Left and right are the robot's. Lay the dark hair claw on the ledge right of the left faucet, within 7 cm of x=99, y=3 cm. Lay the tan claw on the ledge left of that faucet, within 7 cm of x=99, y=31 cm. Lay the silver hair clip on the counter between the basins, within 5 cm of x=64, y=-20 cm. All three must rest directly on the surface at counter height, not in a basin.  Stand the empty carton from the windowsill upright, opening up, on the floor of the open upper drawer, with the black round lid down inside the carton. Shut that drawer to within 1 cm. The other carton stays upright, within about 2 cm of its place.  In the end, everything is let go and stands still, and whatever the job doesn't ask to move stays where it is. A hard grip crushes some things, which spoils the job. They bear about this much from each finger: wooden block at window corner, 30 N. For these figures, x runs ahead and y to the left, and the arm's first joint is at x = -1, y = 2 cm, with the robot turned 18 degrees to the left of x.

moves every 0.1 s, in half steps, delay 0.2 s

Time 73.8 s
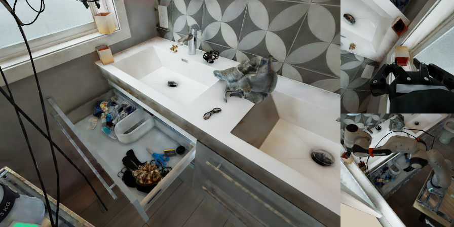C545 R402548490504591540401498515063e389508346

R508502515500508496512
R507502512500508496500
R505496513502506496500
R503486512
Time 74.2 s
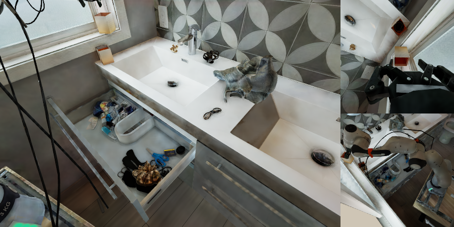C545 R402550490505592539401499517083e388510347

R504478511
R502476505
R502482501
R501490498
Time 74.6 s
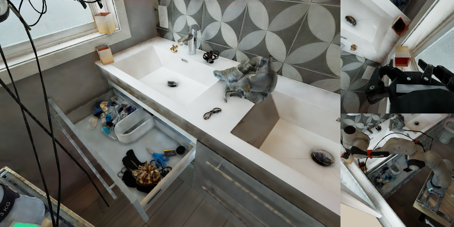C545 R402550492508592540402500519083e388512349

R501500498
R501504498
R499504497
R499504497
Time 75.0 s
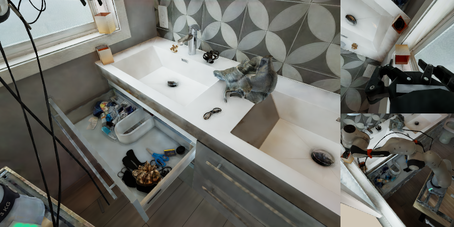C545 R403548492508591540402500519083e388513349

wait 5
R502520510502500501500
R505536522504502500500
R507548532507504499500
R508554539507506499500
R509550537507504499500
R508542535505504498500
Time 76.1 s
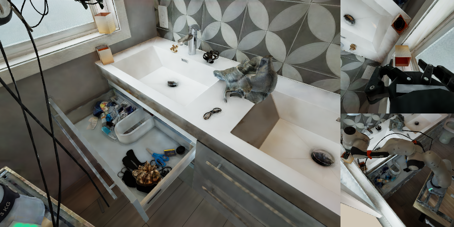C545 R403554495508591540402500520083e388514350

R507534532505502498500
R507524532505502498500
R505518531508502497500
R505512531508502497500
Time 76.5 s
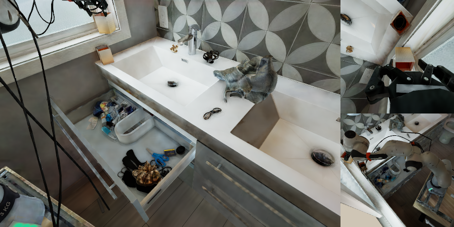C545 R404562497508591540402500521083e388518352

R504510529507502499500e500540518
R505508527505502498500
R504508529505502498500
R505510527
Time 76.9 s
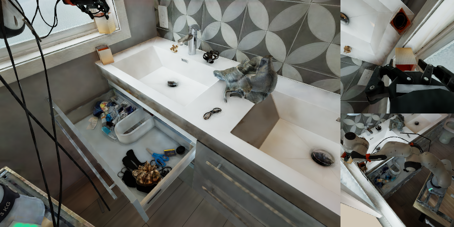C545 R404565499508591541402500521083e389521354

R502510523e500542518
R503504517
R500498513
R500494509
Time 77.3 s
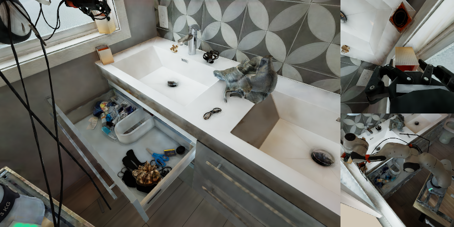C545 R405568501509591542402500521083e389525355

R498492508
R499492506
R499492506
R499494506
